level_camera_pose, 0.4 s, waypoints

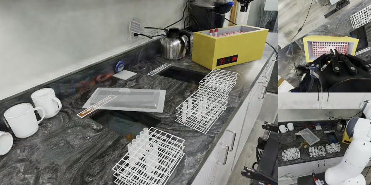R 501 135 1004, 0 100 0, -92 0 -38, 12. Camera 414, -3 49 87, 100 7 0
R625534501500600500408500462012

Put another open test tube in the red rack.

R628546513500600499407500464000
